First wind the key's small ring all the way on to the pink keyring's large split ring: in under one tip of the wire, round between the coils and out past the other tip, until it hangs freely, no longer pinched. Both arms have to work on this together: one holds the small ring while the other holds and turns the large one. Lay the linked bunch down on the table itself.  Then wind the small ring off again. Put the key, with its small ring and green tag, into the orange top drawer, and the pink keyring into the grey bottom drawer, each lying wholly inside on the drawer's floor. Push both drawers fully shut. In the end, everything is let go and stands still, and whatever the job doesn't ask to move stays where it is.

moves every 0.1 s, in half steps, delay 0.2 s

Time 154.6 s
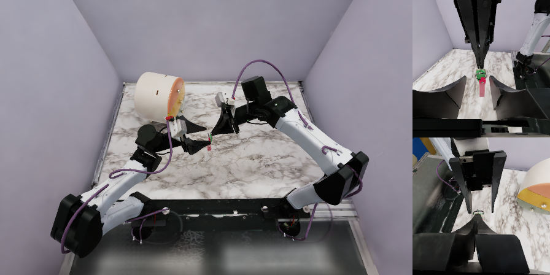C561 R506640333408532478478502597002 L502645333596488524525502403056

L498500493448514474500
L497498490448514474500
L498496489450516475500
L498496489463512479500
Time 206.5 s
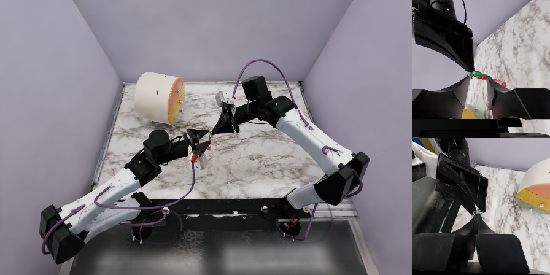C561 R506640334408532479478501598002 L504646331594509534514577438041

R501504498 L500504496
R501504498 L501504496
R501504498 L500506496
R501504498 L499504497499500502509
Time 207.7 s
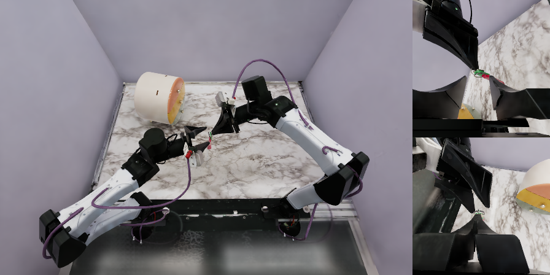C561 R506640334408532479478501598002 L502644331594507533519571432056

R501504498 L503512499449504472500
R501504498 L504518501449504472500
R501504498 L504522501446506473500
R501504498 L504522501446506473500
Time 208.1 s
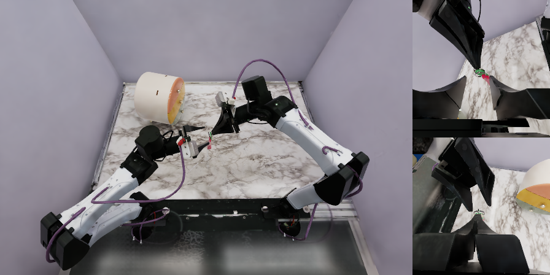C561 R506640334408532479478501598002 L501643331595503531526552419056

R501504498 L502518501446506473500
R501504498 L502518501447508471500
L502518501449508472500
R501504498 L502518501448510474500
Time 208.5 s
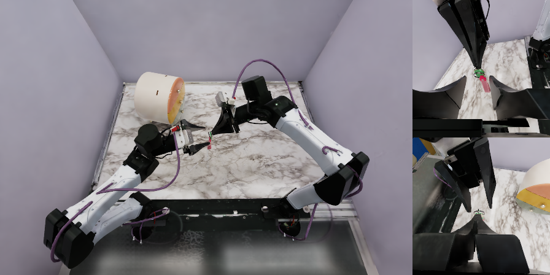C561 R506640334408532479478501598002 L501643331596498529529528408056

L502516501448510474500
L500512500449510472500
L500514500448510474500
L498514499448510474500
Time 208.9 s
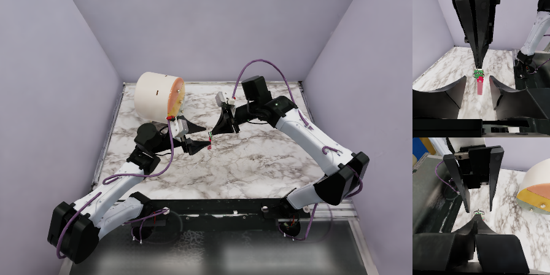C561 R506640334408532479478501598002 L501644332596492527527502404056

L498510499448512474500
L498512499448512474500
L498512499448512474500
L499510497450514475500
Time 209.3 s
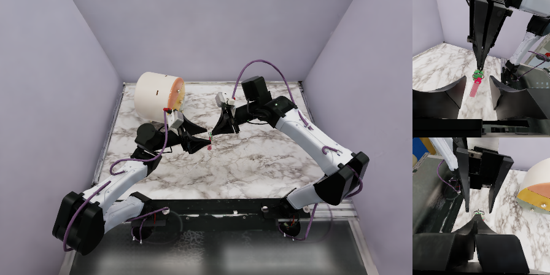C561 R506640333408532479478502598002 L502644333596487524521476405056

L497508497450514475500
L496506499465508480500
L495506496477504487500
L493504495488500491500
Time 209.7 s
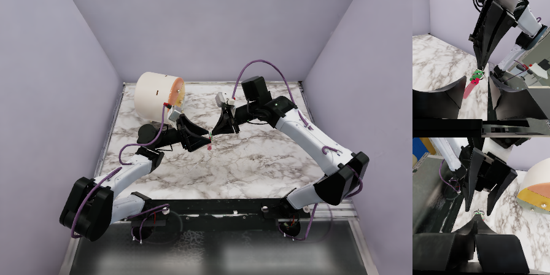C561 R506640333408532479478502598002 L502645333596482521510453412056

L494508498493498495500
L496514500494496498500
L495520502494496500500
L496518505494496500500
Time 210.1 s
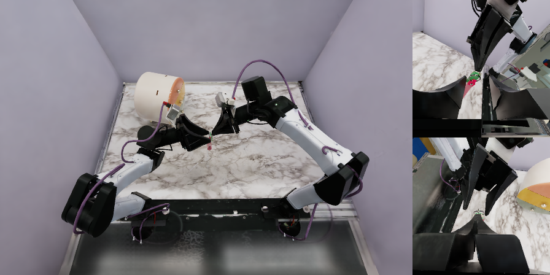C561 R506640333408532479478502598002 L502643332596478519505448414056

L497510507
L499504508
L500502506
L499500504
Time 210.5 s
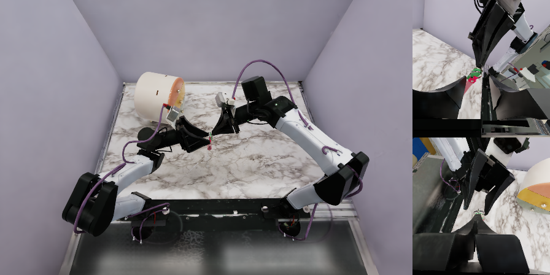C561 R506640333408532479478502598002 L502645332596479520506446416056

hold
hold
hold
hold
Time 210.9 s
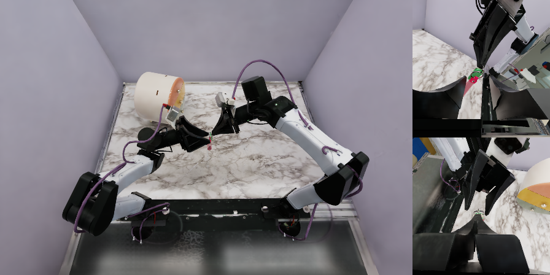C561 R506640333408532479478502598002 L501645333595478521507446416056

hold
L506500502
L511500506
L512498507
L517496506
L518490505
L516488502504502501490
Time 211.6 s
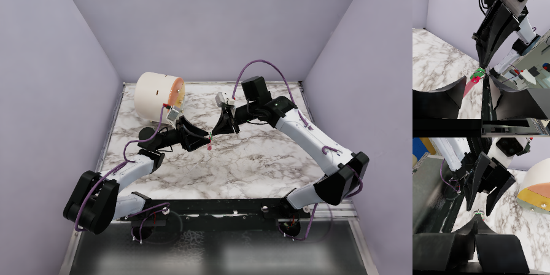C561 R506640333408532479478502598002 L502646334595479523508445417056

L514486503504502501490
L511486504506500500483
L509482504506502500490
L510482502506502500493
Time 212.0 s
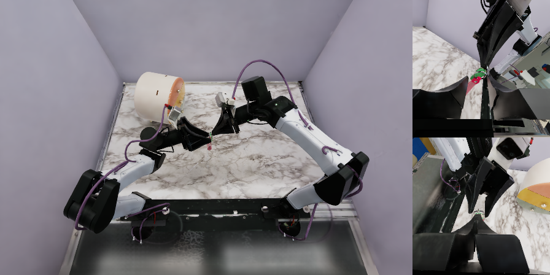C561 R506640333408532479478502598002 L503647334595480523508443418045

L510482502506502500500
L508486501506502500500
L504492500
L502498501502500501492
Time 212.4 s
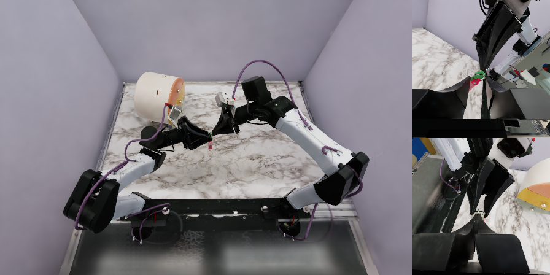C561 R506640333408532479478502598002 L503646334595479523508445417037

L500500500500500500492
L500500500500500500495
hold
hold
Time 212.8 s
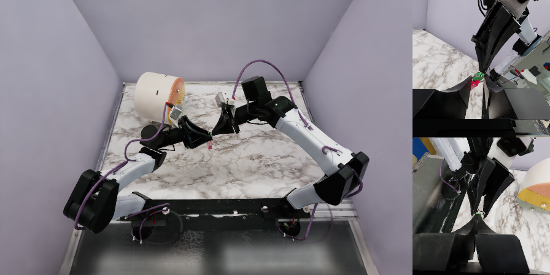C561 R506640333408532479478502598002 L504645334595479522508446416030

hold
L500500500500500500485
L500500500500500500485
L500500500500500500486
hold
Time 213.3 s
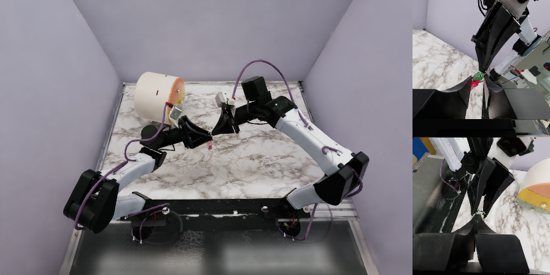C561 R506640333408532479478502598002 L504645334595479522508446416030

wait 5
L498498499503500514490
L496496499504498529490
L495496496506496541490
L494494493508496548490
L495494492509498550490
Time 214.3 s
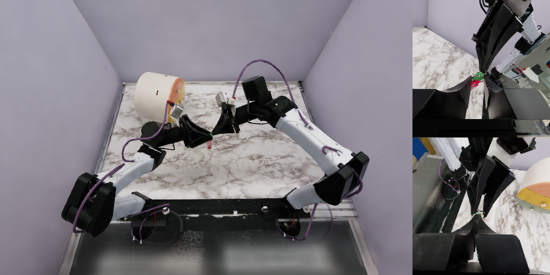C561 R506641334408532479478502598002 L504645335596486523512446416030

L495496492508500552490
L495496490518502549490
L494494487528504545490
L496494488536508541490
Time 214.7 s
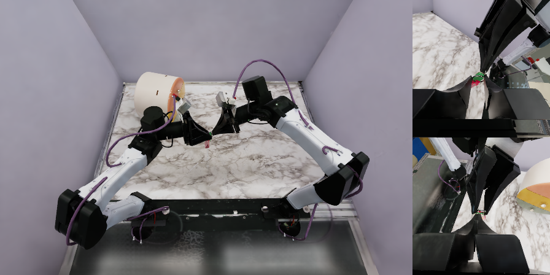C561 R506640334408532479478502598002 L503644335597510523525452416030

L496494488536510539490
L499498487536514541490
L497508490531516542490
R502502507 L497510492522514532490
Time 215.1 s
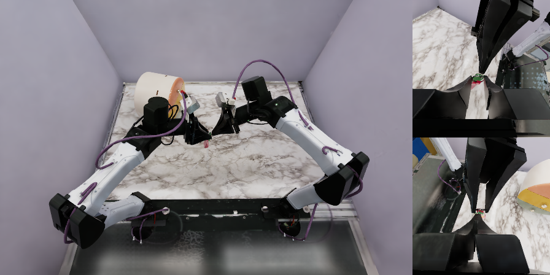C561 R506640333408532478477502597002 L503642334593526524532471410030

R502502507 L497512492514510518490
R502502507 L497512492507506509490
R502500507 L498510493502504505490
R502500505 L500506494
